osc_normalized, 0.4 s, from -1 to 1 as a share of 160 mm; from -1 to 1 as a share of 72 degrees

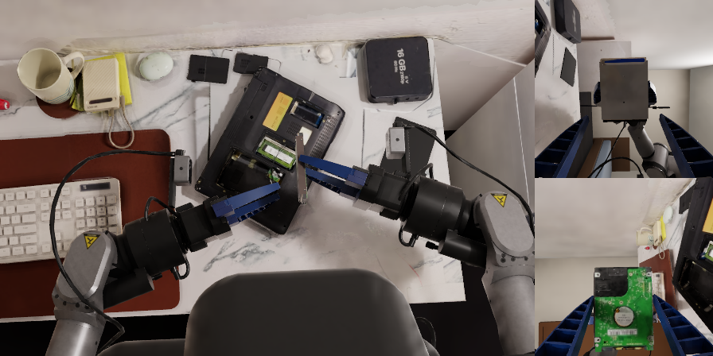R 322 -79 189, 41 91 -2, 0 -2 -100, 74. L 281 -23 188, 33 -94 1, 0 1 100, 88. Camera 117 -7 1188, 19 -1 -98, -5 -100 0

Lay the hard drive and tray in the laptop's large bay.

[0.000, 0.000, 0.000, 0.000, 0.000, 0.000, -0.14, -0.037, -0.052, 0.001, 0.000, 0.000, 0.000, -0.71]
